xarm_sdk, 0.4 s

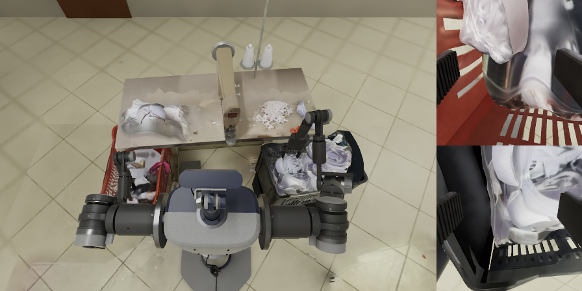R 438 -409 -11, -8 3 -100, 0 -100 -3, 74. L 286 516 -241, -28 0 -96, 96 0 -28, 73. Camera -177 -26 1200, 49 1 -87, 1 -100 -1
right.set_servo_cartesian([437.9, -408.5, -11.0, -178.1, 4.6, -0.1])
right.set_gripper_position(839)
left.set_servo_cartesian([286.2, 515.8, -241.1, -163.9, 0.2, 89.8])
left.set_gripper_position(831)

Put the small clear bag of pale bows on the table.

right.set_servo_cartesian([439.7, -407.5, -10.1, -178.1, 4.6, -0.1])
left.set_servo_cartesian([282.4, 515.5, -243.2, -163.1, 0.1, 89.9])
left.set_gripper_position(850)
